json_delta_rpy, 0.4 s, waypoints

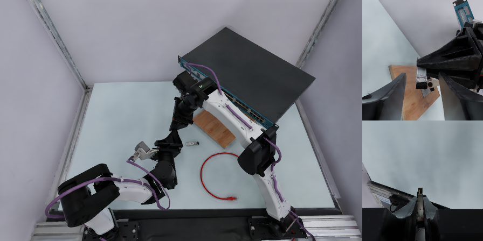R 341 66 201, 13 47 -88, -10 -87 -48, 8. L 307 74 199, 99 15 5, 3 -48 88, 45. Camera -124 20 925, 56 2 -83, -2 -100 -3

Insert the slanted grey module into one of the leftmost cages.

{"right": {"position": {"x": -0.1, "y": -0.5, "z": -0.7}, "rotation": {"roll": 0.0, "pitch": 0.2, "yaw": -0.2}, "grip": 0.00}, "left": {"position": {"x": 0.2, "y": 0.1, "z": -0.3}, "rotation": {"roll": 0.2, "pitch": -0.6, "yaw": 0.3}, "grip": 0.00}}
